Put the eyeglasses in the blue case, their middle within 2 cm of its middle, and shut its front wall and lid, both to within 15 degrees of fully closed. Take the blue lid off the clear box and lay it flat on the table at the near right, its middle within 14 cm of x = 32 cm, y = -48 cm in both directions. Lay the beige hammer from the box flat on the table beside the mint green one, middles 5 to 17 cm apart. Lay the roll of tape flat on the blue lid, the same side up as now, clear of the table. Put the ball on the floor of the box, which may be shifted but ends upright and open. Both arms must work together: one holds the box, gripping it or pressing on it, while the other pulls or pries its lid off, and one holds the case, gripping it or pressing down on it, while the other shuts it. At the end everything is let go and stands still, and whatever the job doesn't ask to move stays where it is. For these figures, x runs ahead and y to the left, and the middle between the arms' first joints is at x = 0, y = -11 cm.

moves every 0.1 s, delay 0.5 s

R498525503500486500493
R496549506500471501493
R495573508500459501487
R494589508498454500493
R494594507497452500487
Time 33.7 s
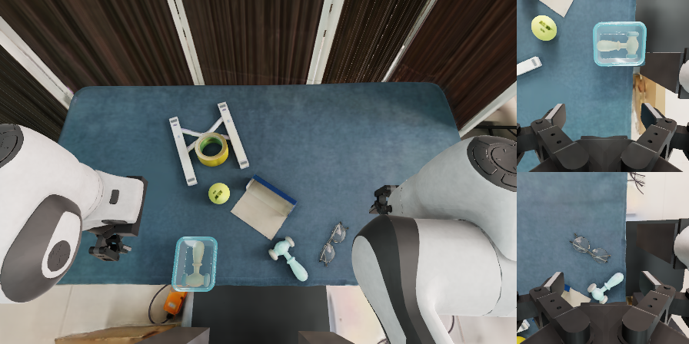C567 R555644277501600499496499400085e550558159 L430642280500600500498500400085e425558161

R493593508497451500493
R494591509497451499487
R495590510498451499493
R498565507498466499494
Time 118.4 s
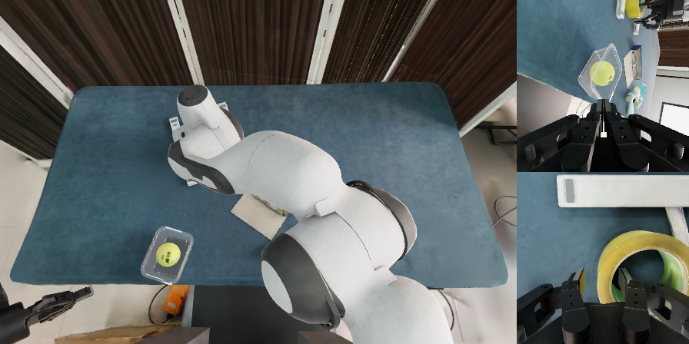C567 R459710349501600500466501594032e522595262 L394680249573553544545415527001e413551187

hold
hold
hold
hold
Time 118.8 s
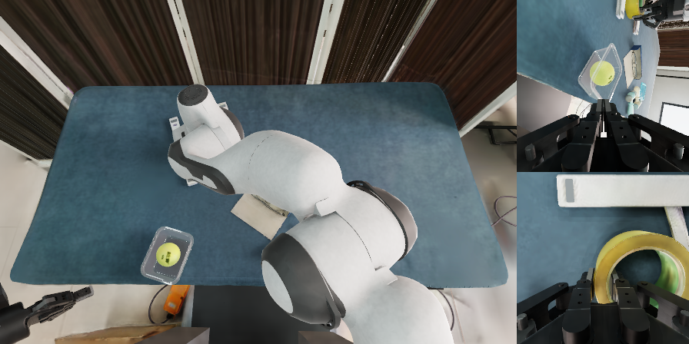C567 R459709349501600500466501594016e522595262 L394680249573553544545415527001e413551187

R500474500
R500450501
R502429500
R505417497499501499490
R522432487499510500490
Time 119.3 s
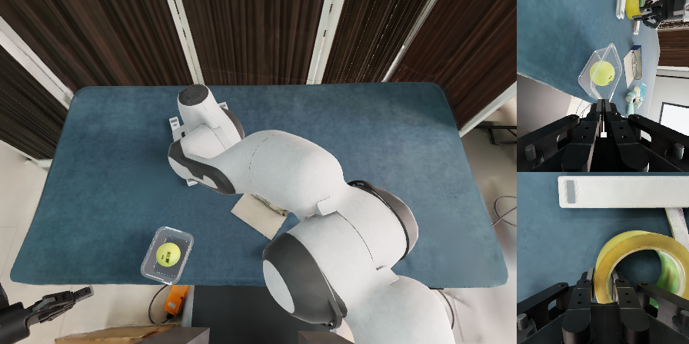C567 R459709348501600499466501594016e523594262 L394680249573553544545415527001e413551187

R539451477498518500490
R561478466497527501490
R577495458497534500490
R586502455498538501490
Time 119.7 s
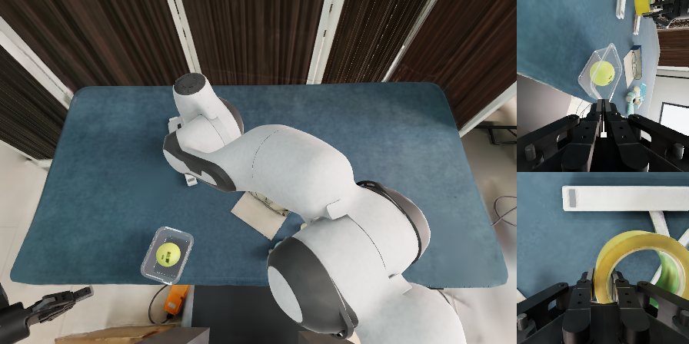C567 R459697350500600501466499594016e524589260 L394680249573553544545415527001e413551187

R589503454499539501490
R587499453500540501490
R585496454501540501490
R582494455501540501490
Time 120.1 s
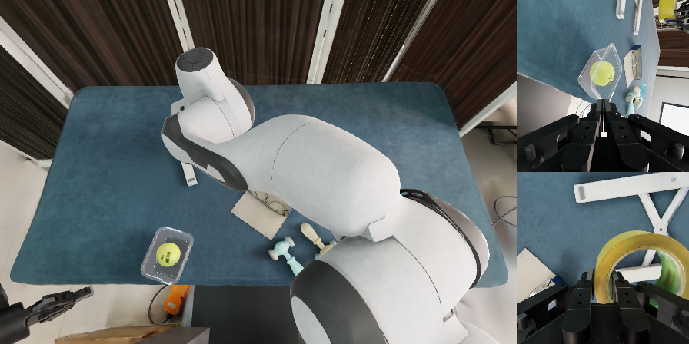C567 R469680346501600501483499599016e531576251 L394680249573553544545415527001e413551187

R580493457501540501490
R580493458501540501490
R579493460502540502490
R579494461502540502490
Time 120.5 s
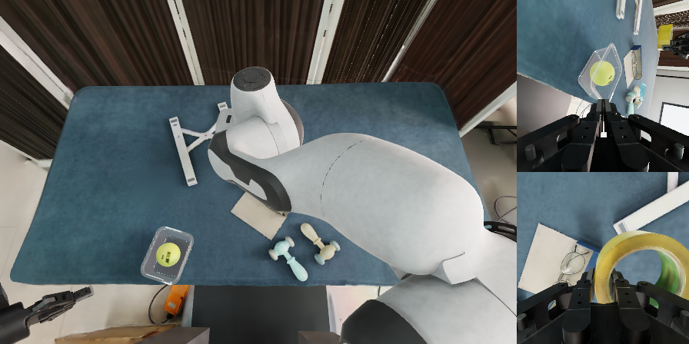C567 R496683334501600499523501597016e540564240 L394680249573553544545415527001e413551187

R578494462502540502490
R578494463502540502490
R576493464502540502490
R568499469502537502490
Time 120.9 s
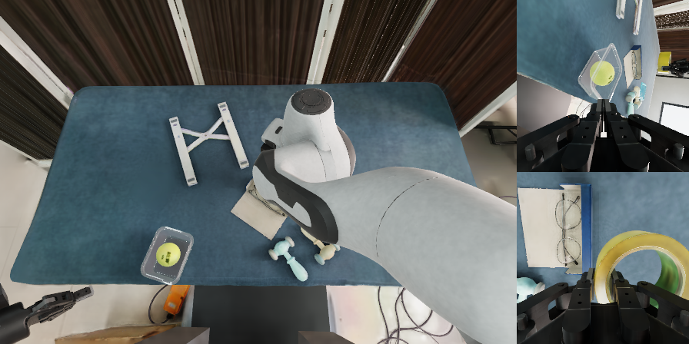C567 R522682321502600498560500580016e546556226 L394680249573553544545415527001e413551187

R560506474503533502490
R537524485503523502490
R519541495502514502490
R504547502501507502490
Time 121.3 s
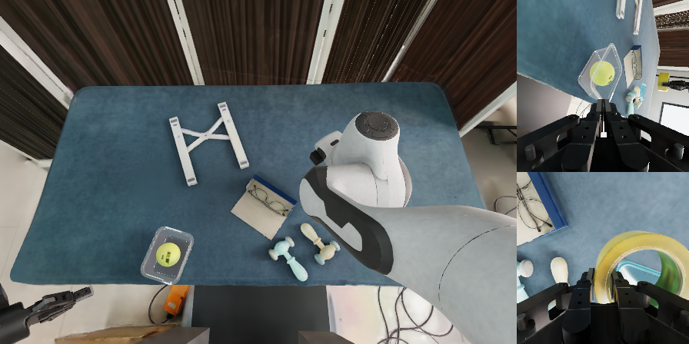C567 R548683309502600497587499550016e550552214 L394680249573553544545415527001e413551187

R497549508500504502490
R498544512
R498537514
R499529514
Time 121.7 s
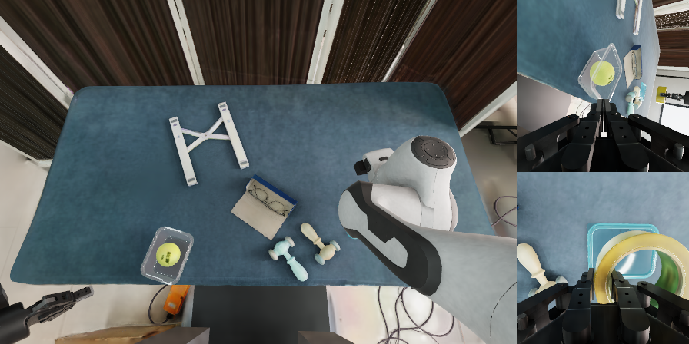C567 R567686300501600499598499522016e553551209 L394680249573553544545415527001e413551187

R499524515
R499518516
R499515516
R499511516
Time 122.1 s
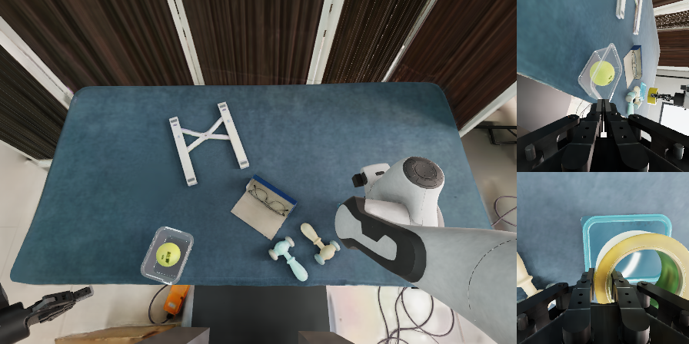C567 R567699297501600499598499518016e555553217 L394680249573553544545415527001e413551187

R499507517
R499505517
R499504517
R499504517501501501524
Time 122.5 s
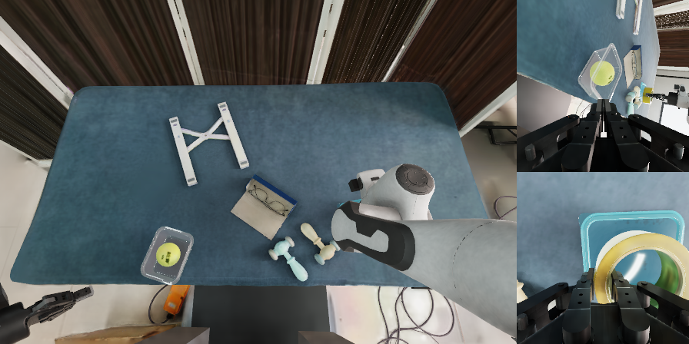C567 R567706297500600499598500518016e556555224 L394680249573553544545415527001e413551187

R499504517500501501524
R499504515500500500524
R500505510500500500515
R500505503
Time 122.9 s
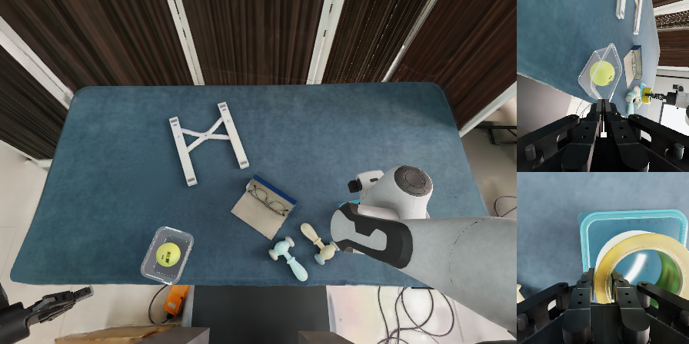C567 R567706297500600499598500518016e556556225 L394680249573553544545415527001e413551187

R502503498
R503501497
R502498497
R501497498
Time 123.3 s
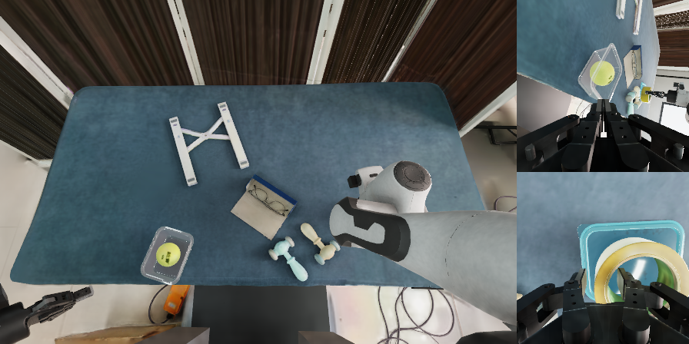C567 R567706301500600500599500517038e556556227 L394680249573553544545415527001e413551187

R500497499
R499497499
R499497499
R500497499
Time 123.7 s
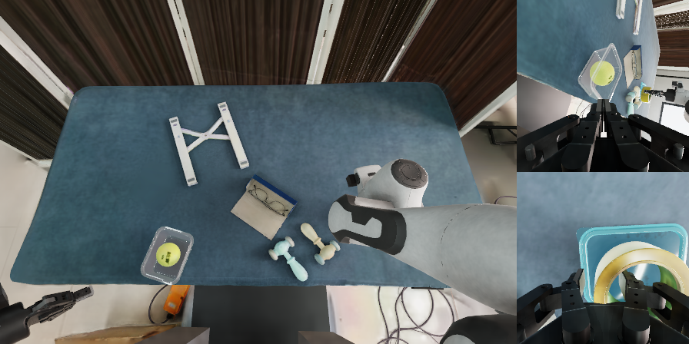C567 R567708301500600499599500516040e556557229 L394680249573553544545415527001e413551187

R500497498
R500497498
R500497498
R500498498
R500499497
R500500496
R500500497
R500500498
hold
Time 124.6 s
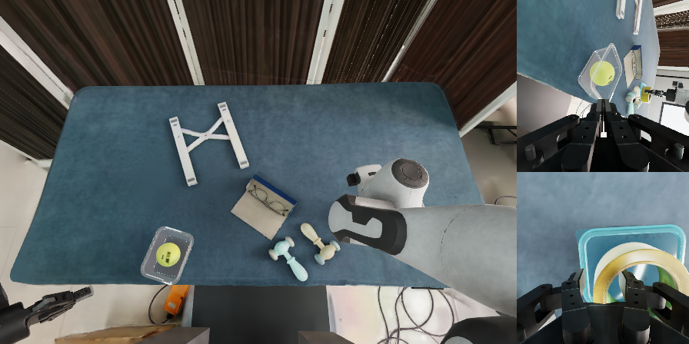C567 R567708302500600500599500517040e556557229 L394680249573553544545415527001e413551187

hold
hold
hold
R501477500 L511498523497499503499
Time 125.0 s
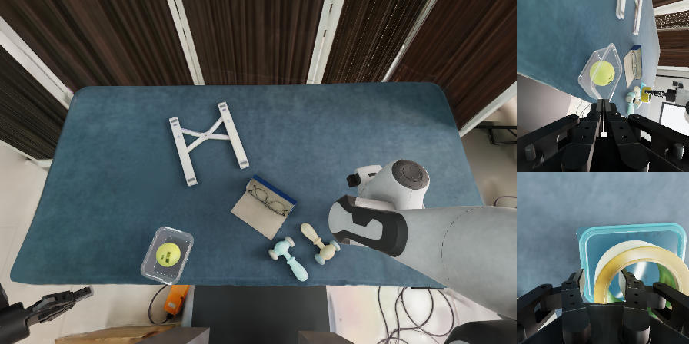C567 R567707301500600500599500517040e556557228 L394680249573553544545415527001e413551187

R501453500 L522496547493497506499
R498436500499503500500 L531495569491495509499
R496426501500506501500 L540492581490493510499
R486441505500521502500 L544489581491492510499
R476461508500536503500 L543488577492490510499
R464484511498548505500 L544490566493489510499
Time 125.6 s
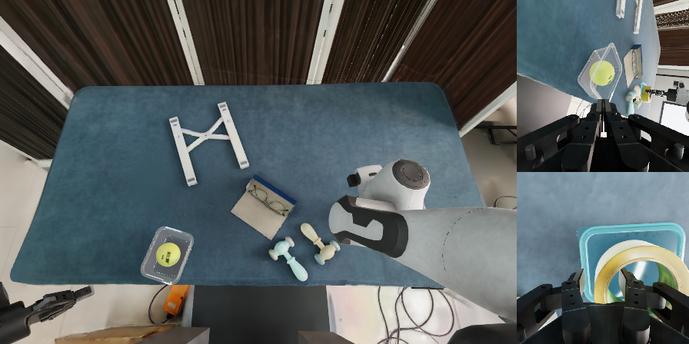C567 R567706301500600500599500517040e555556226 L394680251573554543546416528001e414551188

R456499513497554507500 L546493558493488510499
R453506515495557508500 L552497544494487510499
R454506517494559509500 L557500533495486509499
R455507520493559509500 L565505517495486509499
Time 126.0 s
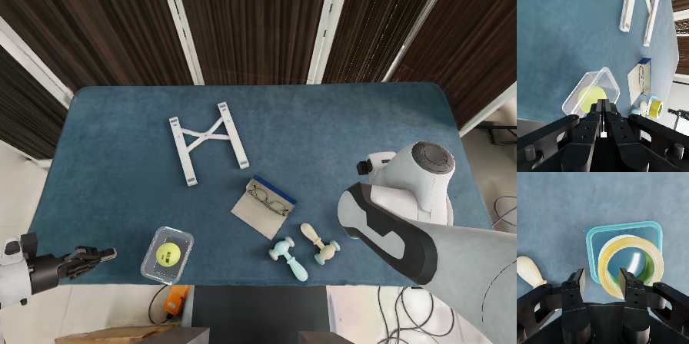C567 R566687301499600501600501506040e553551211 L405680275566565537553424539001e416551190

R455507522493559509500 L570511504495485509499
R455507523491559509500 L572515494495485509499
R454507523491559509500 L572518491495485509499
R454508523490559510500 L571519491494485509499
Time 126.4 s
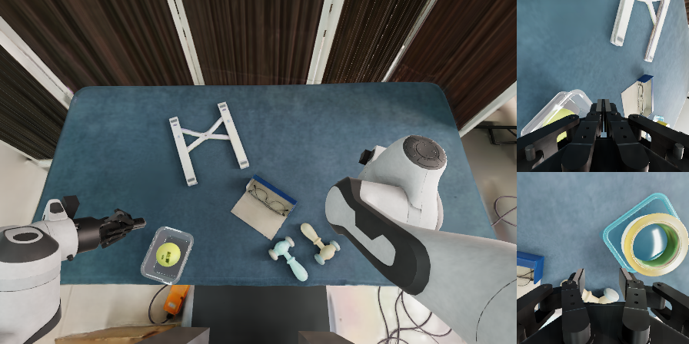C567 R554683303493600502589507454040e551551207 L421679292556574536557434549001e419550193

R453508523489559510500 L570519495494484510499
R460508522490550508500 L553518503496487509499
R466508520491542507500 L537519508497489507499
R470508519492535506500 L521520512498491506499
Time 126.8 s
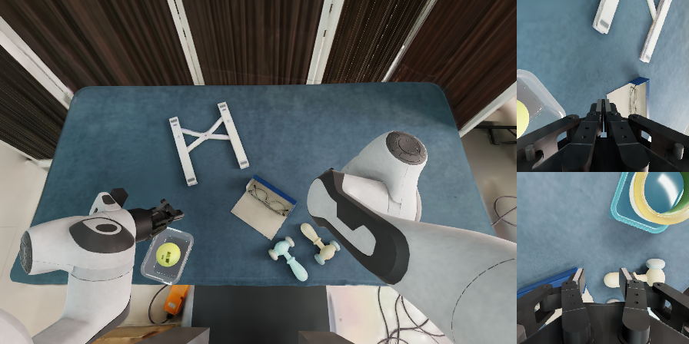C567 R542683306486599503546509411040e550551210 L445682296546580539556440557001e423550197

R473508518492533506500 L512519513498491506499
R472515518492532506500 L505528516499493506499
R471523518492532506500 L502537517499494505499
R476539516494524505500 L495531515499495504499
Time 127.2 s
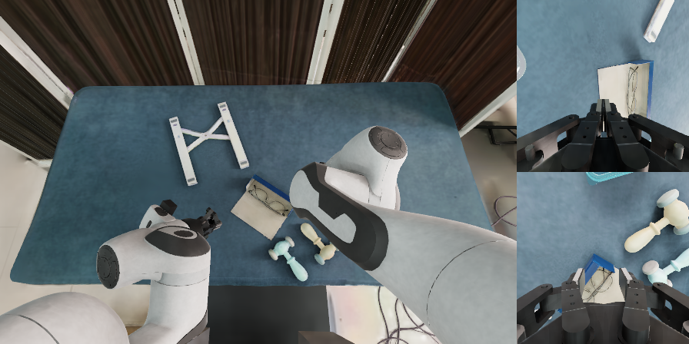C567 R531683310480598504491502400040e548552213 L469687291537584540553446566001e432550205

R482552513495515504500 L490521513499496504499
R487545512496508503500 L490509509499496502499
R490532511497505502500 L493499504500496501499
R490517513499503502500 L495493502500497501499
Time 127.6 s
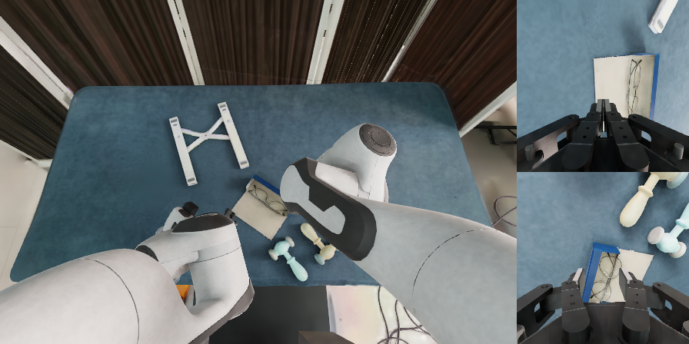C567 R524684312476597505456493410040e547553217 L478695293533585541551448568001e439554219

R490507513500503502500 L495491502501497501499
R490502512500502502500 L495491501
R490503510 L495492500
R492504508 L496493499
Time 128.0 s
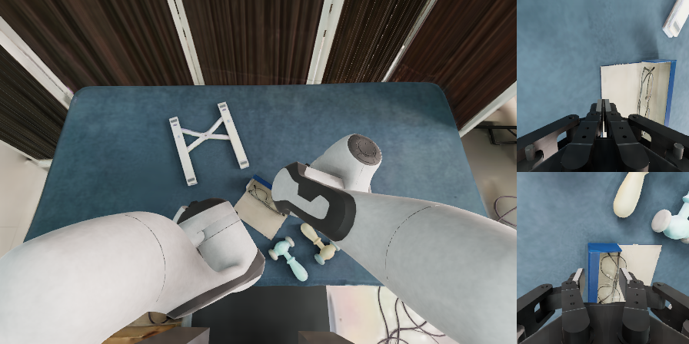C567 R522695312475597504447490416040e547555224 L477702296531587540552450569001e442557228

R495506505 L498495498
R498506503 L499497498
R500504501 L499499498
L499501498
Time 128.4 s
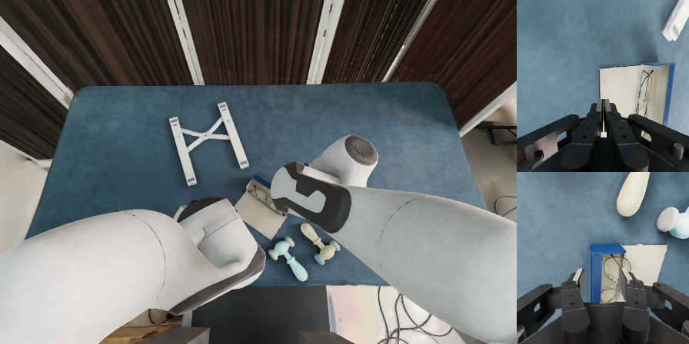C567 R521696314474597504446489417040e546556227 L476702297530586541550450570001e442557228

R502498500 L499502498
R502497500 L499502498
R501497499 L499502498
R501497499 L499502498
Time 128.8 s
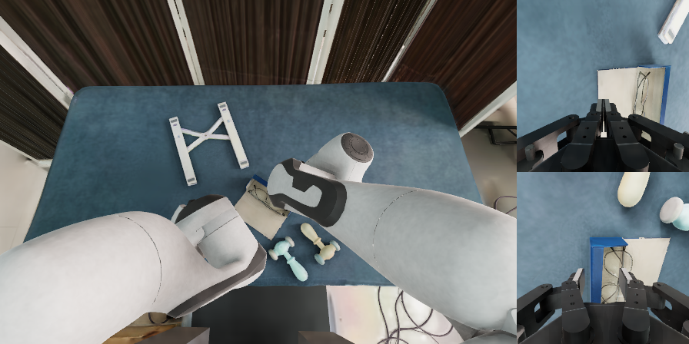C567 R519698315473596504446488417040e546557230 L476700297529586541550450570001e442556226

R500497498 L499501499
R501498498
R501498498
R501498498
